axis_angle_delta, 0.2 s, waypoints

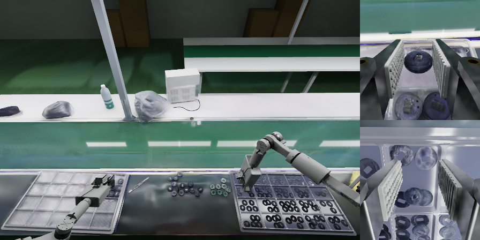R 472 -303 47, 1 0 -100, 100 -1 1, 35. L 502 372 62, 83 -3 -56, -4 -100 0, 27. Base. Camera 59 1 875, 74 1 -68, 1 -100 0

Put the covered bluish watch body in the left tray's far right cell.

right position: 0.0 0.0 -0.8; rotation: -0.32 0.92 -0.23 0.1
left position: 0.1 0.1 -0.6; rotation: -0.54 -0.18 -0.82 0.3; gripper: 2.3
base: 0.0 0.0 0.0
